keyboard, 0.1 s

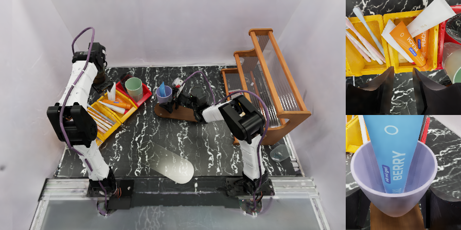R -61 738 536, -92 5 40, 40 0 92, 71. L -339 662 532, -34 89 29, 67 1 74, 25. Camera 849, -2 86 51, 100 2 0

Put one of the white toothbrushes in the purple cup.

R> x41 L> a17 f8 w3 k2 q5
